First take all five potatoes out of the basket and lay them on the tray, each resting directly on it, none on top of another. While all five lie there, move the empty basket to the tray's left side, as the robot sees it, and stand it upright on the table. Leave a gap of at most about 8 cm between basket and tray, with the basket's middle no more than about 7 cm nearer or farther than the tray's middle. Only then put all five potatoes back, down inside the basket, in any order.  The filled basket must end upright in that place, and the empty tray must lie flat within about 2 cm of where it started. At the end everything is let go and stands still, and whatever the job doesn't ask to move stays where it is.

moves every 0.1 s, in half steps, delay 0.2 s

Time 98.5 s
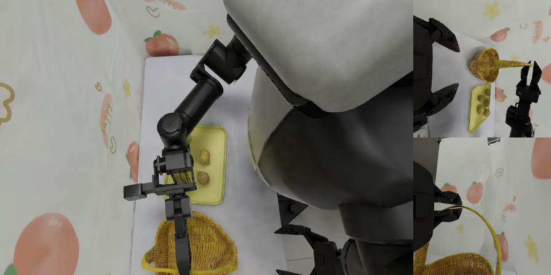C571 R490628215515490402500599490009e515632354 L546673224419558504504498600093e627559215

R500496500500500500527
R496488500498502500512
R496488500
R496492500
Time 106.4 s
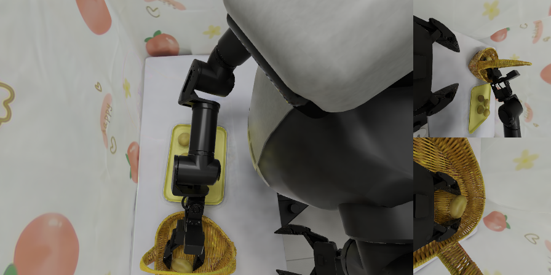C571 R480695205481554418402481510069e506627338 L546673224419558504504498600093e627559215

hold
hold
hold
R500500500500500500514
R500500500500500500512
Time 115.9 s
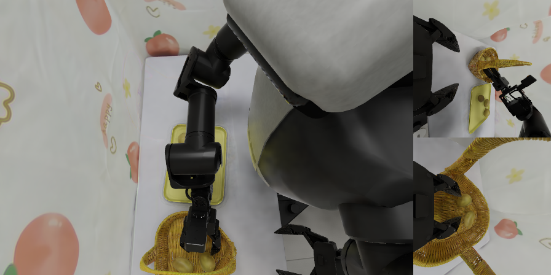C571 R491682226489573432402503518063e505627350 L546673224419558504504498600093e627559215

R465462614504524504505
R479478623508524502505
R483482623508524502500
R493494624508524502500
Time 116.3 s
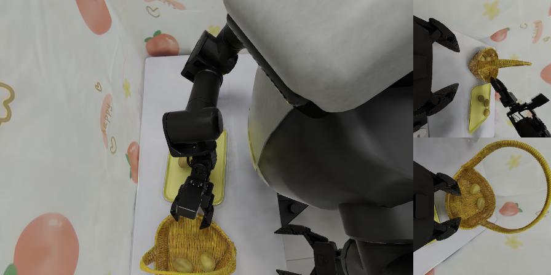C571 R485675249476575439406499535068e513628365 L546673224419558504504498600093e627559215

R493500628510526503500
R501510628510530499500
R499514628512532497500
R501522622514532493500
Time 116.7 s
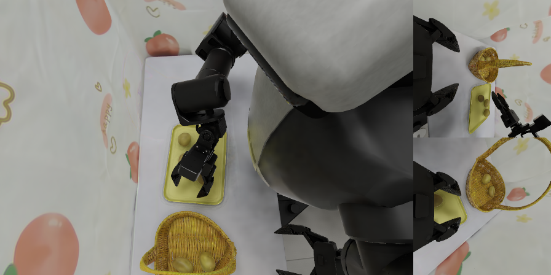C571 R483675271465578448414495550069e523628378 L546673224419558504504498600093e627559215

R499524616514532493500e553478553
R500524600512528493500e536478544
R501522588513522491500
R501510548508512494500
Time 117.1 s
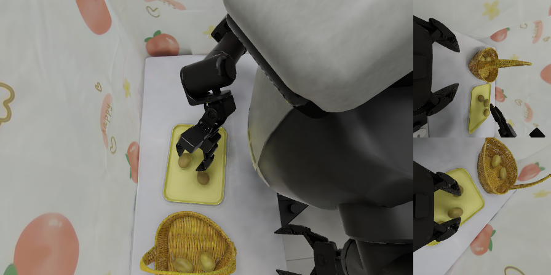C571 R484680294460584464426493567069e534625387 L546673224419558504504498600093e627559215

R497504520504504498500
hold
hold
hold
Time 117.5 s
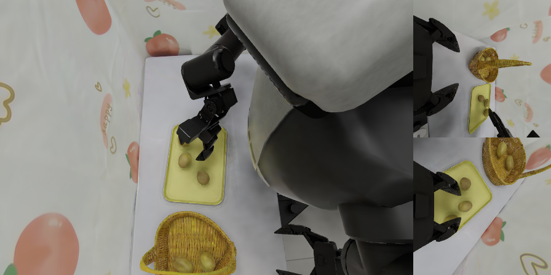C571 R484681299461587469429493570069e536624390 L546673224419558504504498600093e627559215

hold
R488526495
R477552489
R477566485
R481568481500502500500
R485556481
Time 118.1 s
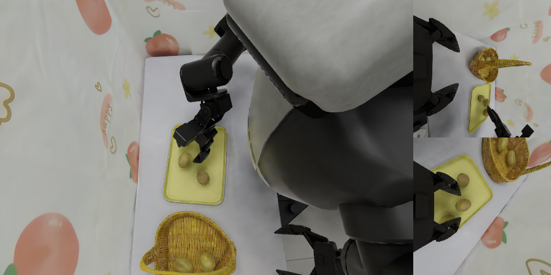C571 R480689298460586469430493571069e535624389 L546673224419558504504498600093e627559215

R491544485
R492518492500498500464
R498500498500498500464
R498494498500500500470
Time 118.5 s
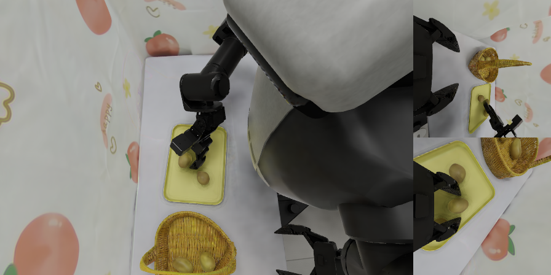C571 R478698295461587469430494571056e533626386 L546673224419558504504498600093e627559215

R498496500502500500484
R496496500500500500484
R496496500500500500484
R496498500
